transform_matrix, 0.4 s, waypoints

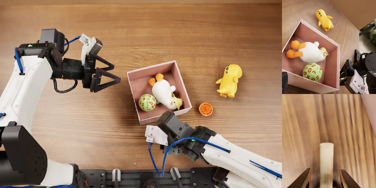R 136 -60 18, 10 30 -95, 98 -18 5, 35. L 316 106 219, 5 -93 -36, -74 -28 61, 93. Camera 64 29 785, 31 -1 -95, -2 -100 1
right matrix: 0.153 0.983 0.105 0.136 0.938 -0.178 0.298 -0.060 0.311 0.053 -0.949 0.018; gripper: 0.035
left matrix: 0.674 -0.737 0.055 0.316 -0.232 -0.282 -0.931 0.106 0.701 0.615 -0.361 0.219; gripper: 0.093

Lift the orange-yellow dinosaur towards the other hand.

right matrix: 0.153 0.980 0.128 0.141 0.927 -0.188 0.324 -0.055 0.341 0.070 -0.937 0.046; gripper: 0.036
left matrix: 0.673 -0.737 0.055 0.316 -0.233 -0.283 -0.931 0.107 0.702 0.614 -0.362 0.219; gripper: 0.094
